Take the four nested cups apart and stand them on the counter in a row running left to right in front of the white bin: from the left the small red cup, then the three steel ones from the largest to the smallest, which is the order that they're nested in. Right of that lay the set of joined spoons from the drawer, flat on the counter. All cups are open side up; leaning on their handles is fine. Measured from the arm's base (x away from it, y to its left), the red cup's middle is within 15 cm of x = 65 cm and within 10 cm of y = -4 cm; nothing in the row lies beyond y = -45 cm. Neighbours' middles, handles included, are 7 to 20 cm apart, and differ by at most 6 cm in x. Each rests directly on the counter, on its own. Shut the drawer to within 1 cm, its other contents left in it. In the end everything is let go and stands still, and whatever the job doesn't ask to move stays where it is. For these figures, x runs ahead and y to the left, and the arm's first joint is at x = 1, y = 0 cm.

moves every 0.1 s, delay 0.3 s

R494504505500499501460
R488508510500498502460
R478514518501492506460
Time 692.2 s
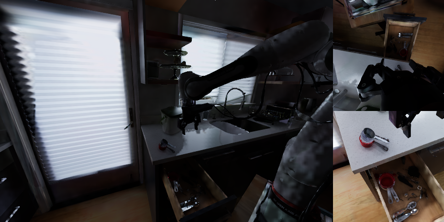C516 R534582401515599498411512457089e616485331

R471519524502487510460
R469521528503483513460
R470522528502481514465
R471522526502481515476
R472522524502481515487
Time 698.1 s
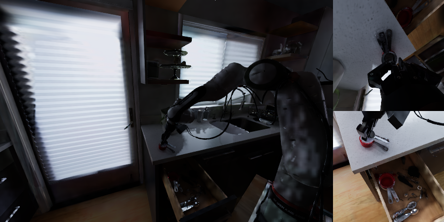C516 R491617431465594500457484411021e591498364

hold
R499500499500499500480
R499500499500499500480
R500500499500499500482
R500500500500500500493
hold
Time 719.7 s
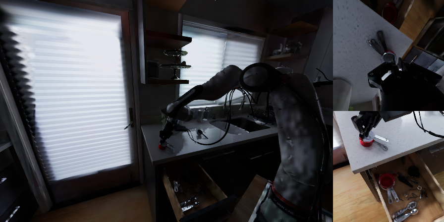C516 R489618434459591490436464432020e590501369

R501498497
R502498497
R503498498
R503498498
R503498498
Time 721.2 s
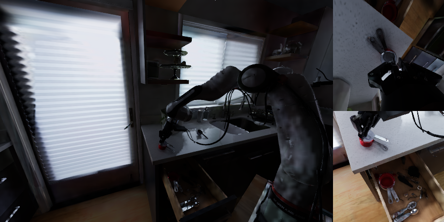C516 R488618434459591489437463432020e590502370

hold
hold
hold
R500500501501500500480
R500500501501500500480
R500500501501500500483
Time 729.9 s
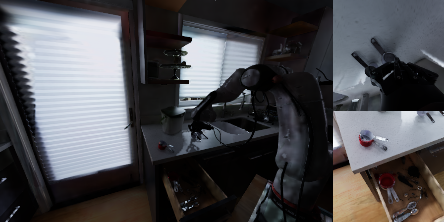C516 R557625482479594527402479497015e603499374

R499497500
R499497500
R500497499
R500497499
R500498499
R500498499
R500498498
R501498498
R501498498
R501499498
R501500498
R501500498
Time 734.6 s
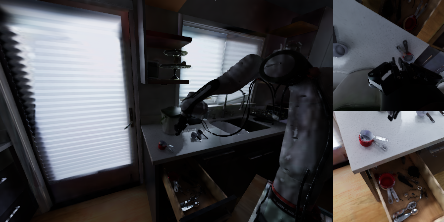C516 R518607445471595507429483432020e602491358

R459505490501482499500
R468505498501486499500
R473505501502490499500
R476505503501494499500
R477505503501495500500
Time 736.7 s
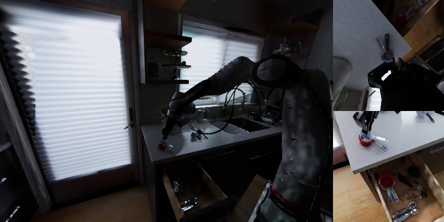C516 R494608431471596499452484414020e595495361

R499500502
hold
R502498500
R502498500
R502499499
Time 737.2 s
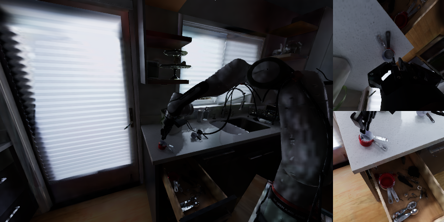C516 R492609433471596499451484414020e593497363

R502499499
R502499498
R502499498
R502499499
R502499499
R502499499
R502499499
R502499499
R502499499
R502500499
R502501499
R502501499
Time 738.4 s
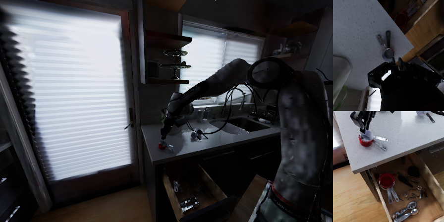C516 R492609433471596499451484414020e593497363

hold
hold
hold
hold
hold
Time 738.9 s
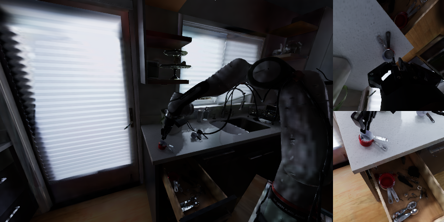C516 R492609432471596499451484414020e593497363

R497506500
R495512500
R492520501501500501500
R489524502502500501500
R486526503503500501500
R485523503503501501500
R485520502
R486517502
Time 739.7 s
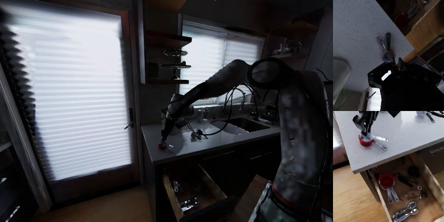C516 R493612432472596499451485414020e593497364

R487516503
R488515504
R488515504
R487516504
R488513504
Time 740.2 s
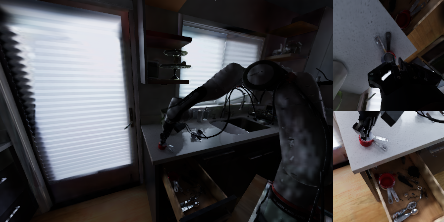C516 R491617432472596500451486414020e591499366

R488511504
R489508505
R489506505
R489505505
R489505505
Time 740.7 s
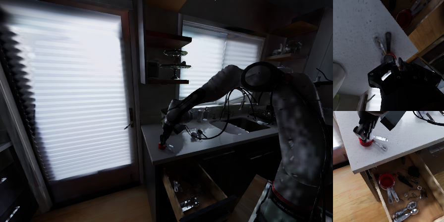C516 R490620431472596500451486414020e589500367

R490505504
R492505504
R496503504
R498501503
R500499502
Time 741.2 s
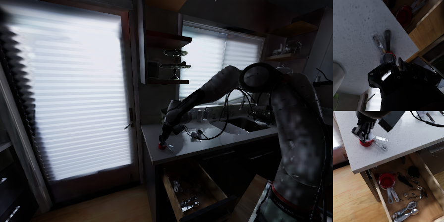C516 R488621432471596501451486414020e588501368

R501498500
R501498499
R502499498
R502499498
R502499498
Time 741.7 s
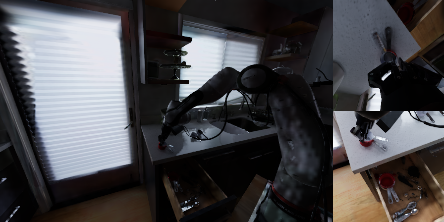C516 R487622433471596502451487414020e587502368

R502499498
R502499498
R502499498
R502499499
R502499499
R502499499
R502499499
R502499499
R502499499
R502499499
R502500499499499500480
R502500498499499500480
R502500498499500500483
R502500499500500500494
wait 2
R502496500
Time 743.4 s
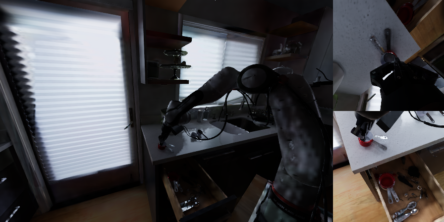C516 R487622433471596502451487414004e587502368

R503492501
R506483501
R508476500
R511469500
R512465499
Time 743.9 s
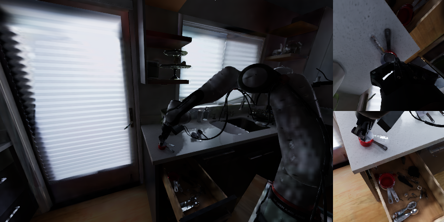C516 R488621433471596502451487414004e588501367

R509474498
R505485496
R501495496
R499501496
R497502497
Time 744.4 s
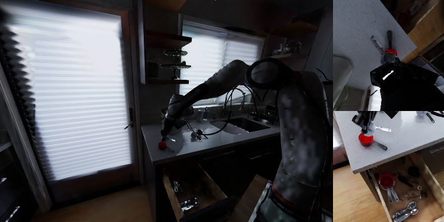C516 R492610434472596503450488414004e592497364

R496501498
R496500499
R497500500
R498500501
R498500501
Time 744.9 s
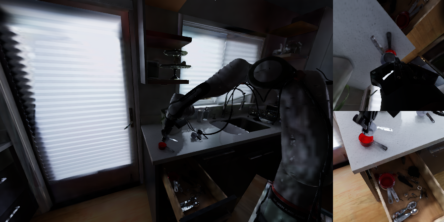C516 R493610433472596502450487414004e593496363

R498501501
R498501501
R498501501
R498501502
R498501502
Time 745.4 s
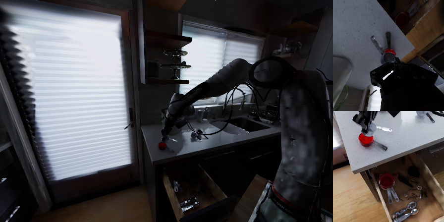C516 R492610432471596501451486414004e594496363

R498501502
R498501502
R498501502
R498500502
R498500502
R498500502
R499500501
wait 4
R507499506
R515498512
R526496521500504500497
R535495526499509500497
R532495521499509500497
R534495518500514500497
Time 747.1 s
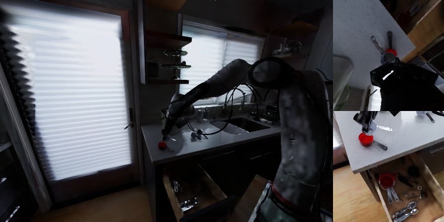C516 R494610435471596502450487414004e594496363

R534494515500518500497
R537495515500523499497
R539495515500526499497
R541496516500528499497
R541497516501528499497
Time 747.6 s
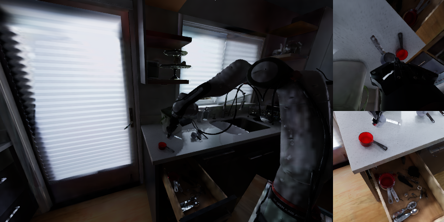C516 R503610446470595506439485422004e596496365

R541498516501528498497
R541499515501527498497
R540500515500527498497
R539501515500527498497
R538503515501528499497
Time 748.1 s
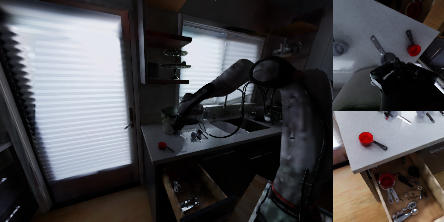C516 R517610456473595515415484449004e599495364

R537504515501528499497
R535510514501527499497
R533513513500524499497
R526513509500519499497
R518518505500513499497
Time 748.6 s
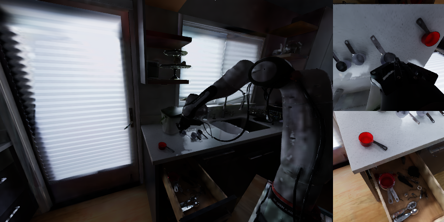C516 R530612465480595523403485480004e600495365

R511520501501508498497
R507520499501505498497
R505518498501503498497
R505515498501503499497
R505512498
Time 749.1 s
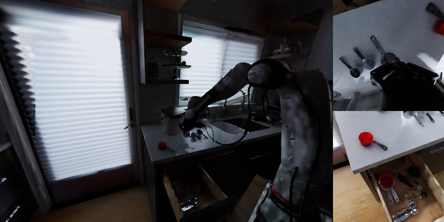C516 R536618469484595525401485495004e599496367

R506511498
R506510497
R506510497
R506508497
R505505497
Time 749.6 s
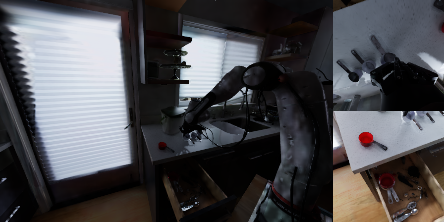C516 R537623469484595526401485495004e598498369

R505503496
R505502496
R505502496
R505502496
R505503496
R504502495
R503502495
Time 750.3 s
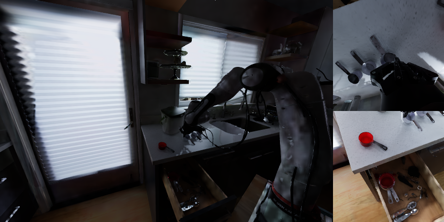C516 R537624470484595526401484496004e597498370

R502501496
R502501496
R502501496
R501501497
R501501497
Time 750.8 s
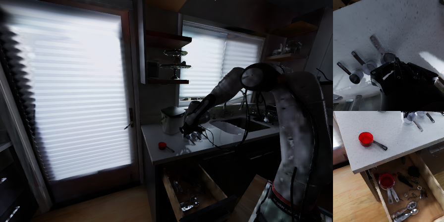C516 R538624469485595527401485497004e597498370

R501501498
hold
hold
hold
hold
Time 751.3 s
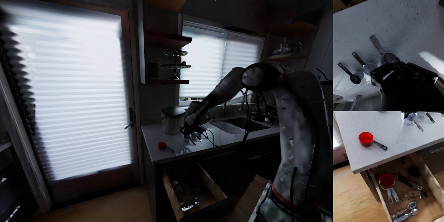C516 R538625469485595527401485497004e597498369

R500500499499500499517
R500500499499500499517
R500500500499500499516
R498496504501500500506
R497494506
R497494506
R496494506
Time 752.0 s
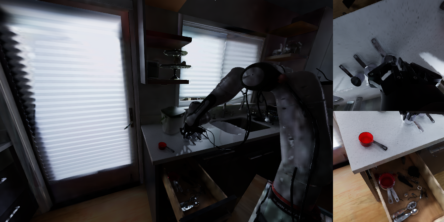C516 R539626467486596525401486497020e597498369

R497495505
R498497503
hold
hold
hold
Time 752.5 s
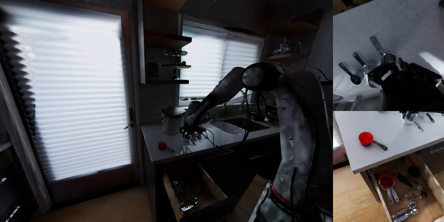C516 R538624469486595527401486497020e597498369

hold
R502491497
R503482494
R493472483499496499500
R482465472498491498500
R471469465497484497500
R465477462497479496500
R475487472498482496500
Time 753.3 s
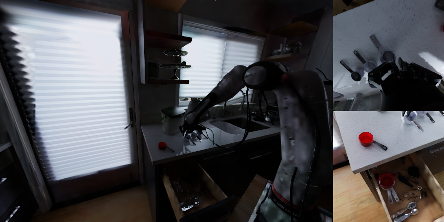C516 R537620468486595527401486496020e598497367

R474494476498481496500
R472498478497479495500
R478499484498482496500
R471499482498480496500
R467500481497478496500
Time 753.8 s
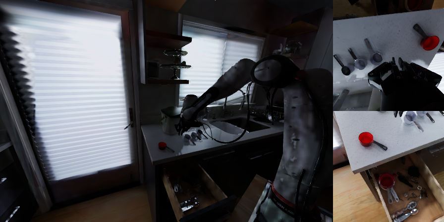C516 R526613457485597522403490477020e599494361

R473502485497482497500
R468503484497481496500
R464505483497478496500
R470506487497482497500
R466506485497480497500
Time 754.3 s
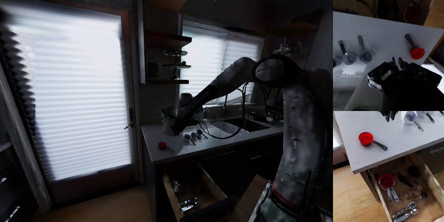C516 R516611448486598516411494455020e597494361

R463506483497478496500
R470505488498482497500
R466505486498481497500
R467505486497481496500
R469505487497482497500
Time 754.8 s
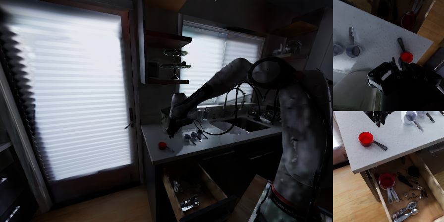C516 R506611442488599511421497438020e594496362

R470505488497486498500
R473505490498489499500
R477505492498492499500
R480505493498493499500
R482504494498494500500
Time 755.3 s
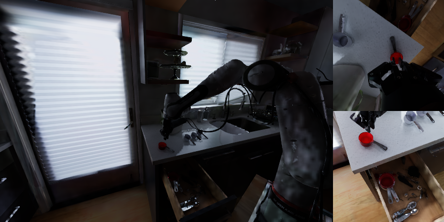C516 R495611436490599507434499425020e589499364

R484504495499495500500
R485504496499495500500
R486505495499495500500
R486505495498496500500
R488505496498496500500
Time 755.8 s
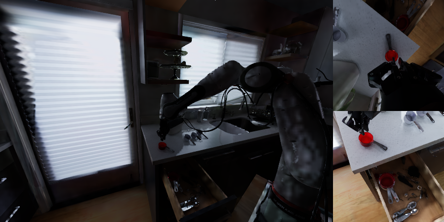C516 R491611433491599506437499423020e587500364

R490504498498497500500
R493504499498497500500
R494504500
R494504500
R494504500
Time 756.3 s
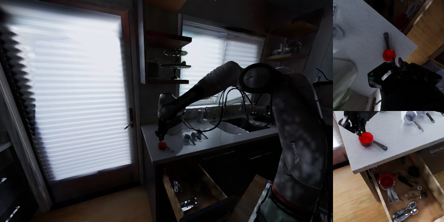C516 R488612432491599506438499421020e585501365

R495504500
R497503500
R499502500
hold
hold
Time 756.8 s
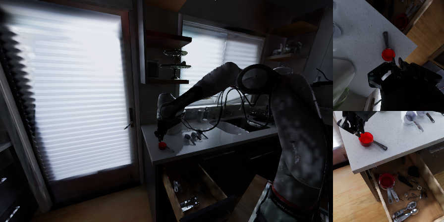C516 R486613432491600505440499420020e585502366

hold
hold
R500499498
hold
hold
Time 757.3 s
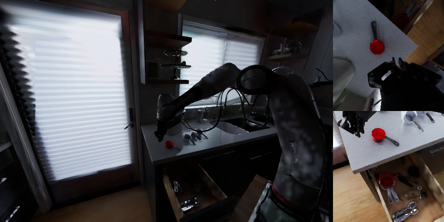C516 R487613432491600504440498420020e584503366

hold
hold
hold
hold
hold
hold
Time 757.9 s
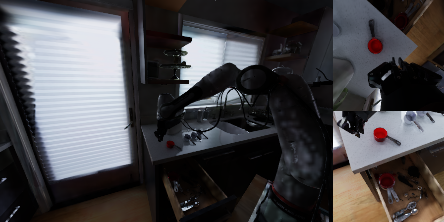C516 R486613432491600504440498420020e585502366

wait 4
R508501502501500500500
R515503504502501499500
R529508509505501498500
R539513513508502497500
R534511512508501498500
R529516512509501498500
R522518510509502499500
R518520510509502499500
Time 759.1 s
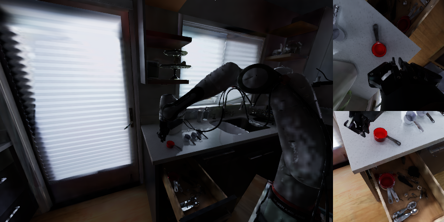C516 R493615434493600506439501421020e586501366

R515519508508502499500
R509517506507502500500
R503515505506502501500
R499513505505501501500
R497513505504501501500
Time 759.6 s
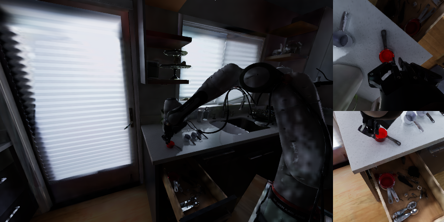C516 R501621437497599511439507421020e587500365

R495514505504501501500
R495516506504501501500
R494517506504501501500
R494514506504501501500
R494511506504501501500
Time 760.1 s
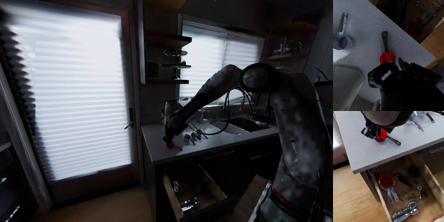C516 R503624437497599513439508421020e587501366

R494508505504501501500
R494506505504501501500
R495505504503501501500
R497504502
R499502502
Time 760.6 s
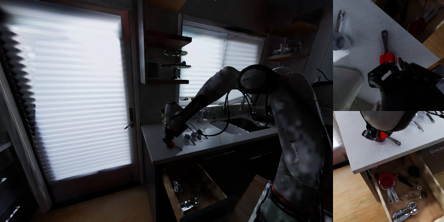C516 R502626438497599514439509422020e586502367

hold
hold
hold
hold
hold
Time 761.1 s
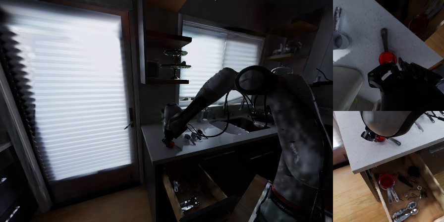C516 R501628439496599516438510422020e585503367

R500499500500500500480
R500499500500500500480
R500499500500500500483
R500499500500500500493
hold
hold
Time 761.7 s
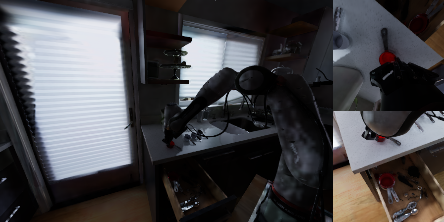C516 R501628439496599516438510422004e585503367

R500495500
R500491500
R500483500
R501476499
R502479498
R504484496
R505491495
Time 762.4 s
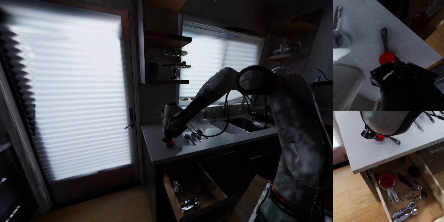C516 R500626439495598517438510422004e585502367

R505496494498500498496
R505498494498499498496
R504499494498499498496
R503498494
R502498496
